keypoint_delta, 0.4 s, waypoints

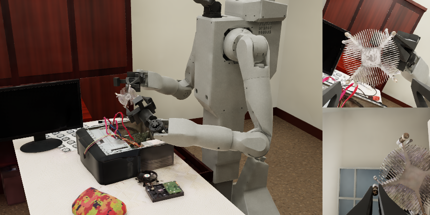R -152 489 1656, -15 -12 -98, 3 99 -12, 7. L -121 560 1583, -50 -26 82, 82 -45 36, 89. Base. Head 0 48. Camera 881, 0 34 94, 100 0 0

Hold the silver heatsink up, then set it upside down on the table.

R501503501501507499500493501 L499501504 B500500500
